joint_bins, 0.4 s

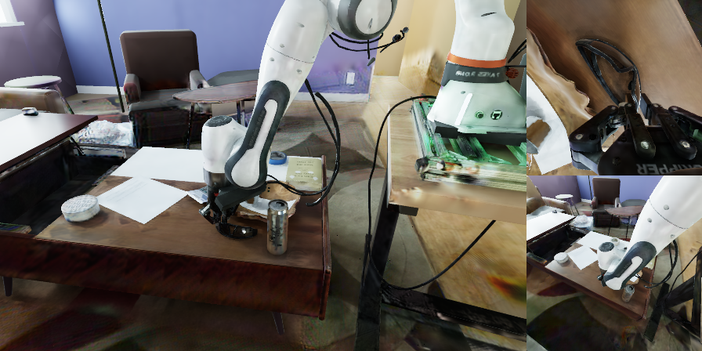R joints 32 87 -10 -74 19 163 44, 580 219 24, 7 -4 -100, 51 86 0, 17. Camera 198 890 621, 30 -82 -48, -94 -34 0

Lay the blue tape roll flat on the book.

129 119 128 117 128 130 127 69
